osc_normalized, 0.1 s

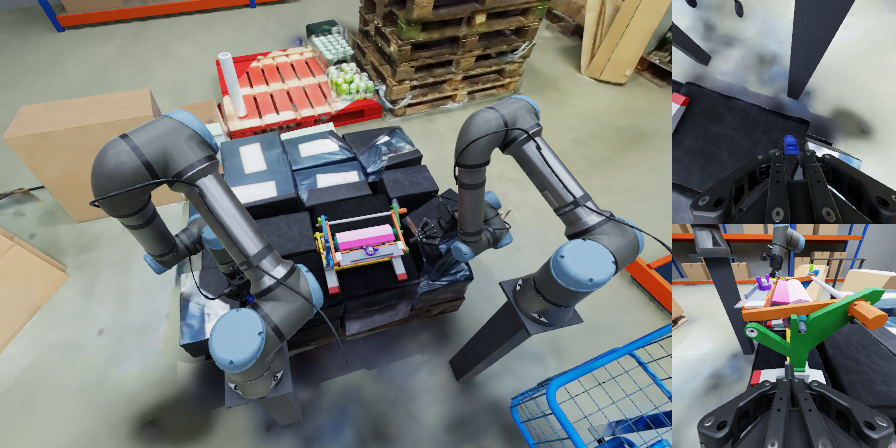R 366 -183 115, 0 87 -50, 100 0 0, 0. L 278 436 89, -25 -10 -96, -38 93 0, 21. Camera -264 245 1146, 59 -12 -79, -22 -98 -1

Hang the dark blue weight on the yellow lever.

[0.000, 0.000, 0.000, 0.000, 0.000, 0.000, 1.00, 0.000, 0.000, 0.012, 0.000, 0.000, 0.000, 1.00]
